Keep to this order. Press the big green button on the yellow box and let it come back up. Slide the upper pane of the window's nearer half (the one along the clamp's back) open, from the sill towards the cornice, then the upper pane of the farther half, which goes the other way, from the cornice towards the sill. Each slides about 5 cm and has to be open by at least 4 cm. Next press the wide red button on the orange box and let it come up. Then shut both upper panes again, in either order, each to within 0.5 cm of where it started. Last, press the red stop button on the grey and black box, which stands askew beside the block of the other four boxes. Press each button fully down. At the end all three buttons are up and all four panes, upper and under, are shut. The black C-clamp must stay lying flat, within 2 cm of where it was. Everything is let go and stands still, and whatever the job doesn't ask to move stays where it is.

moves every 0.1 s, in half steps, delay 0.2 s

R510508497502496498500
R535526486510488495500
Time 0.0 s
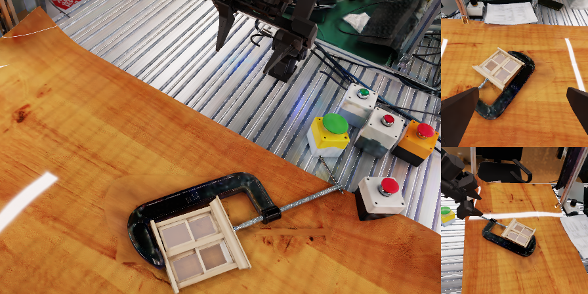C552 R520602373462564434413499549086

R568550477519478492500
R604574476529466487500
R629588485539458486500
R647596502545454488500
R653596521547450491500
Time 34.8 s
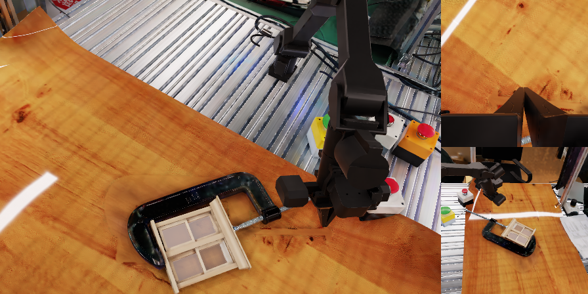C552 R571650325508593464401503486000

R620484599521476510500
R569488564513486507500
R525494526504494504500
R504496504
hold
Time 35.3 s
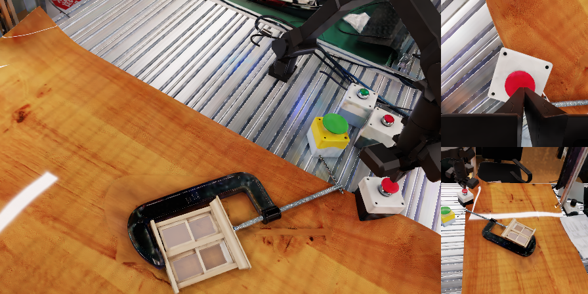C552 R604645348506599484406500465000

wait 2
R500502500
R502506498
R502506496
R504506498
R504510496
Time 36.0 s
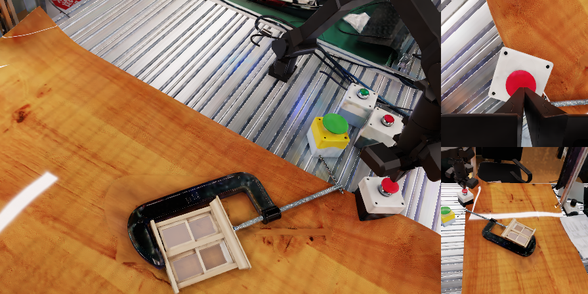C552 R603646347506598483406500465000

R504508496
R504508496
R504506496
R502504498
R502506500
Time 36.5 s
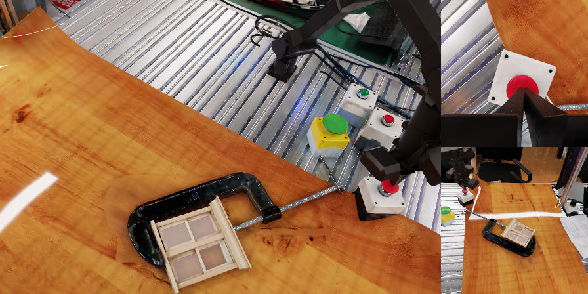C552 R604648346506598484406500465000

R500508500
R498510500
R500512500
R500508500
R500500500
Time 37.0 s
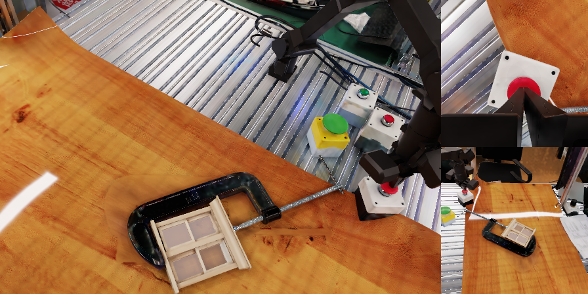C552 R604650346506598483406500465000

hold
hold
hold
R500472500
R500442498
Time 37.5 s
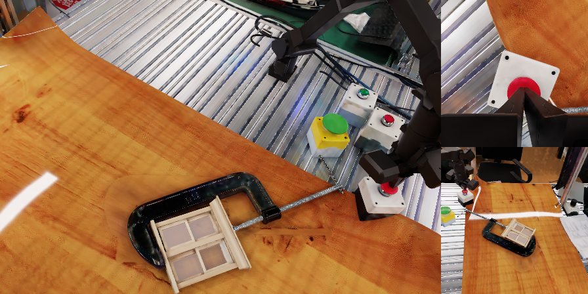C552 R604650346506598483406500465000

R495412513498500500540
R489404527498500500540
R490426521500500500540
R497448506500500498540
R502476500500500498537
